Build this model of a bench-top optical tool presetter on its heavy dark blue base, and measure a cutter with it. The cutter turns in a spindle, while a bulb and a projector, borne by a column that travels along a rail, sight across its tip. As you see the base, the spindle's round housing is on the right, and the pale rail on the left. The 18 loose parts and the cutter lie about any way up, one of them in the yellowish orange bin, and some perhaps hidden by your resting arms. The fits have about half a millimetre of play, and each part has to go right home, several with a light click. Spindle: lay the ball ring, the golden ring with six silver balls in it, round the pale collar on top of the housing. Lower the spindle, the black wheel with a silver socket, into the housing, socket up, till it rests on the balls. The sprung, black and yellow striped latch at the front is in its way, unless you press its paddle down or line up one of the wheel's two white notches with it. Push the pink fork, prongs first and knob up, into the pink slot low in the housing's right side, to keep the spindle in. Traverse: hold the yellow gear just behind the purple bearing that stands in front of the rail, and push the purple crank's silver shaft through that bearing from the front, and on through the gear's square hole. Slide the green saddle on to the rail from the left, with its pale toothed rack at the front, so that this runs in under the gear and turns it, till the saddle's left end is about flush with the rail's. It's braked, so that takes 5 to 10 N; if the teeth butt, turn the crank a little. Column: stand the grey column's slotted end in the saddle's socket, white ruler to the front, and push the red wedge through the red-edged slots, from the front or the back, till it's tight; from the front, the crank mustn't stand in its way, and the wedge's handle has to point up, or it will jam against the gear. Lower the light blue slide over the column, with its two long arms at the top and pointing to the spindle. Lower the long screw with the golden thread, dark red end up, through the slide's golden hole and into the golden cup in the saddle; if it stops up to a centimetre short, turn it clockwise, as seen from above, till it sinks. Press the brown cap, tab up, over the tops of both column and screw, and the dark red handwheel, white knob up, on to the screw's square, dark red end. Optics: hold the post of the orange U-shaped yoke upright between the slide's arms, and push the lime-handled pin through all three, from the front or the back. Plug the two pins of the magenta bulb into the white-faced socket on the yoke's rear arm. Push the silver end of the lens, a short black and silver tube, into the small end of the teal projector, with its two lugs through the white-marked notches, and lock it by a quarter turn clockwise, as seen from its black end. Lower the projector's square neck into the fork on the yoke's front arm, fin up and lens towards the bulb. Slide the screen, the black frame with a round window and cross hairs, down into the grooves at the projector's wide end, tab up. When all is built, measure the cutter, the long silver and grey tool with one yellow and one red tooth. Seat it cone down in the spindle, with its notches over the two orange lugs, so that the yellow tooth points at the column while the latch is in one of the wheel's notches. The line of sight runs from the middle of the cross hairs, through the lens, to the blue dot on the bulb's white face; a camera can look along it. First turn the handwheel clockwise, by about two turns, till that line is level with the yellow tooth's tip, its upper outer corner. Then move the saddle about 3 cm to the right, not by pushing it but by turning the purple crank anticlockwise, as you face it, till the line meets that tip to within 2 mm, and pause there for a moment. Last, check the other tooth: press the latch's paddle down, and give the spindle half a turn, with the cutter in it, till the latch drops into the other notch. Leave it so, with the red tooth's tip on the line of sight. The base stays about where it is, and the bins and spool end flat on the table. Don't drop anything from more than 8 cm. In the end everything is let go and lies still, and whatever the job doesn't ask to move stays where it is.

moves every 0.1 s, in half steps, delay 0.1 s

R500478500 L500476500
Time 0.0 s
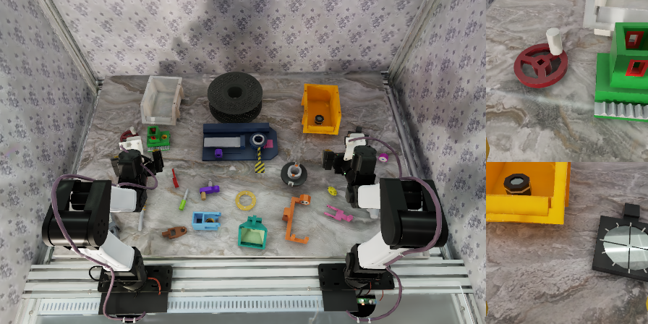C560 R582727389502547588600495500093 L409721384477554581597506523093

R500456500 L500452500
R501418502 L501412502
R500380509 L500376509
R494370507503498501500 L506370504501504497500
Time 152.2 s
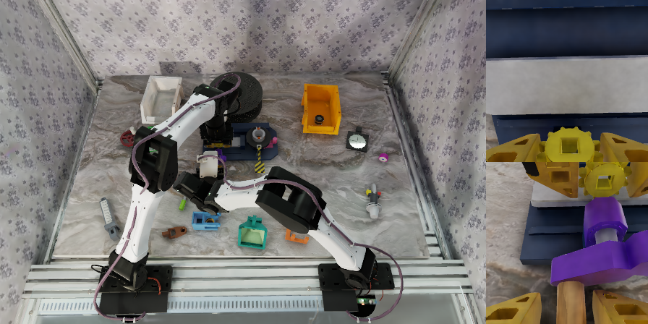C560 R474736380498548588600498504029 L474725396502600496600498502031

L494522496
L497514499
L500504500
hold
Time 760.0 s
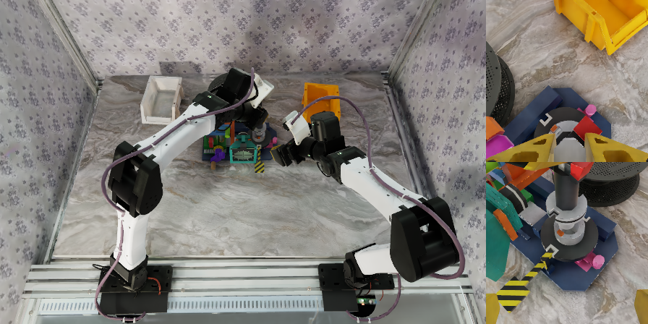C560 R529703385445557561573496569079 L508691403547577543570497429014

L501492502
L502494499
L499494498
L499496498
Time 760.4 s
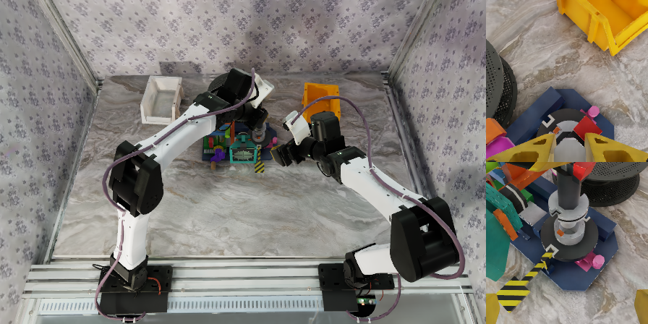C560 R529702385445557561573496569079 L508691404547577544570498429014

L499494498
L501494497
L499496498
L499496498
L499496498
L498500501
L495506504502498499490
L495510504
L495516504
L497512503
L497504503
L498500505
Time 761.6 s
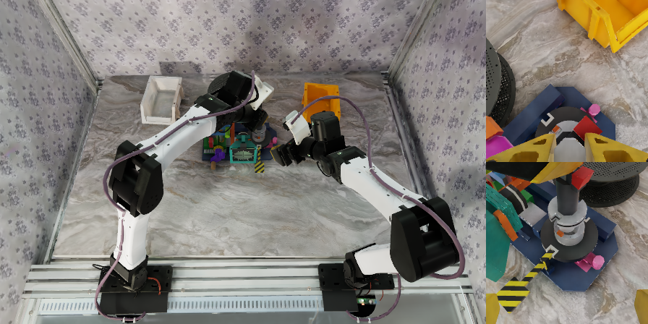C560 R529702385445557561573496569079 L508692404547577544570498429014

L497500503
hold
L496502502
hold
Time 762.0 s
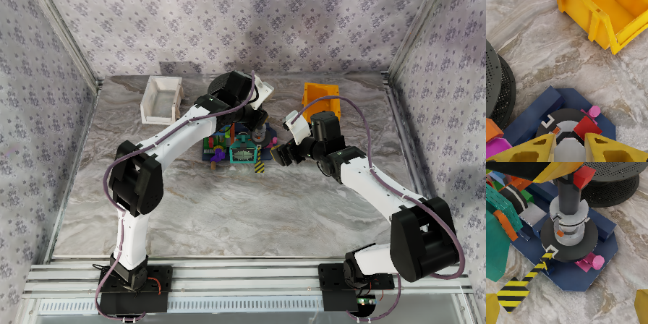C560 R529702385445557561573496569079 L508693404547577544570498429014

L496498502
L499494503
L499492503
L498494501
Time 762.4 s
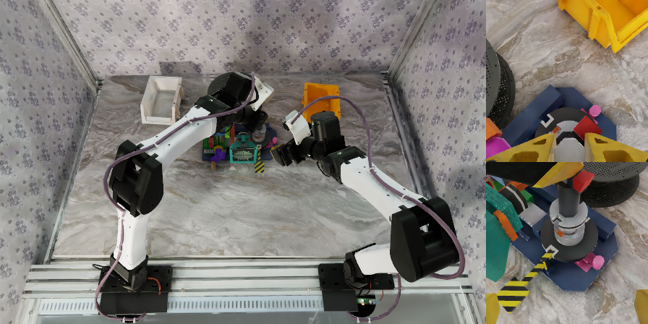C560 R529702385445557561573496569079 L508693404547577544570498429014

L498494501
L498494501
L498494501
L498494501
L498498501
L498502501
L498506501
L498510501
L500510500
L500510500
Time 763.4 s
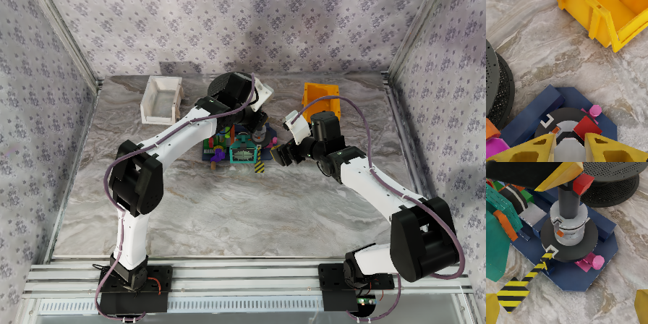C560 R529702385445557561573496569079 L508695404547577544570498429014

L498510501
L498512501502498499490
L498508501
hold
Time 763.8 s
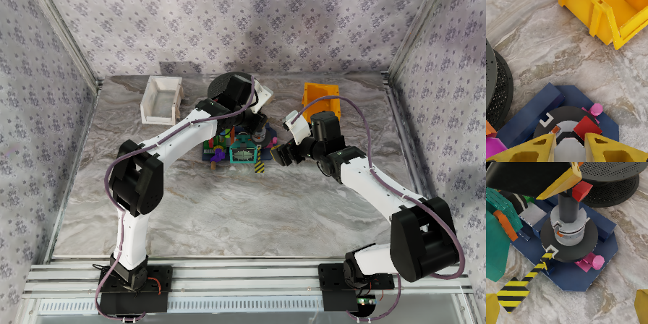C560 R529702385445557561573496569079 L508697404547577544570498429014

L499496503
L498494501
L498496501
L500496500
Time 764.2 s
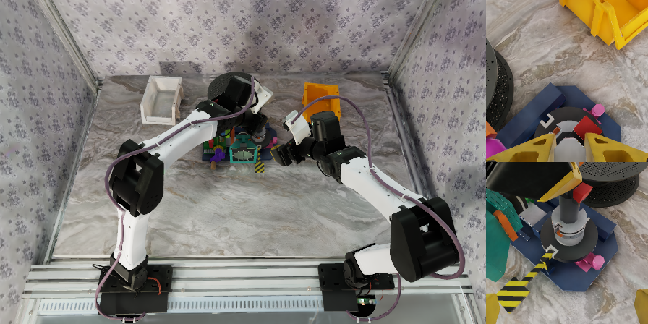C560 R529702385445557561573496569079 L508697404547576545571498429014

L500496500
L500496500
L500496500
L500496500
L500496500
L500496500
L500496500
L500500500500500500508
L500506500
L500510500
L500514500
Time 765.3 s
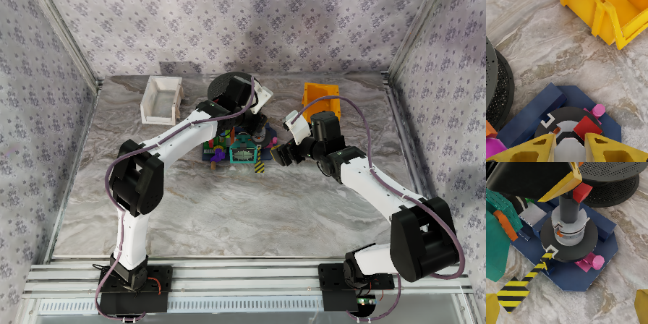C560 R529702385445557561573496569079 L508698404547576545571498429014

L500516500
L500516500
L500514500
L500512500
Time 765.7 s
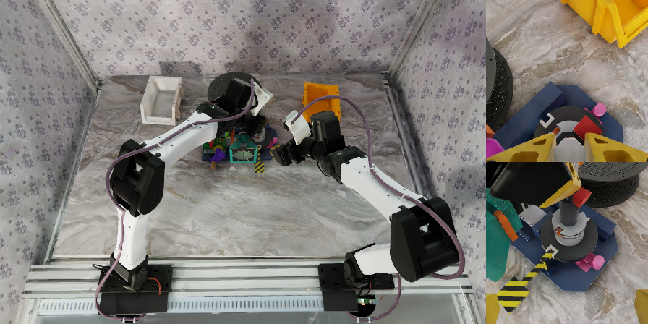C560 R529702385445557561573496569079 L508699404547576545571498429014

L500508500
L500506500
L500506500
L500506500
L500506500
L500506500
L500506500
L500506500
L500506500
L500506500
L500506500
R499508487506502499500 L501504497500500500490
R499514474513506499500 L503502497
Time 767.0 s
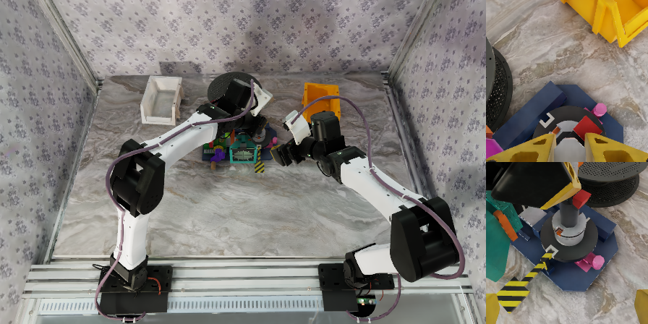C560 R529702385445557561573496568079 L508699404547576545571498429014

R499522470520510500500 L503502497500500500526
R493516466527510501500 L500500500500500500526
R491500480534512507500 L495496498498500501518
R491490489537516509500 L490492492
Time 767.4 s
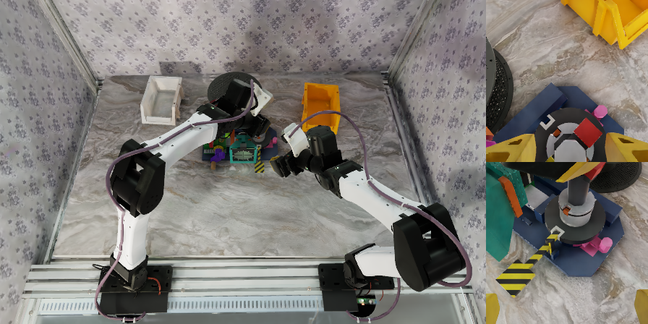C560 R528709378448555565574491566079 L508699405547575546571499430038

R490484493536518512500 L484486485
R489478494536518512500 L481478478
R491474495535518515500 L476472471
R493472494534518517500 L472470467
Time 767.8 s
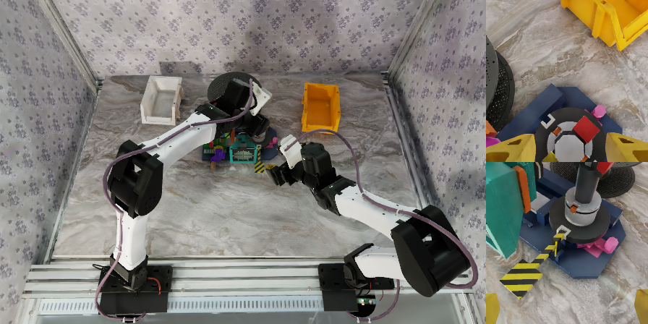C560 R526711376452545575579485560079 L507695403548573548571499429038

R493470494533518520500 L476476471493500503500
R493470494533518520500 L478484477492500506500
R494472496531518519500 L482488480492498506500
R496478495527518521500 L483484481492494506500
